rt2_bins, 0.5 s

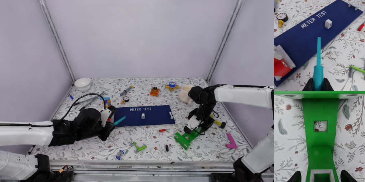R 241 -297 60, 1 0 -100, 81 58 0, 56. L 208 141 115, 60 -51 -62, -65 -76 0, 13. Camera -173 6 660, 77 2 -64, 1 -100 -2

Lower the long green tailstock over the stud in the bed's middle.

0 128 128 131 128 128 130 255 128 128 128 128 128 128 255
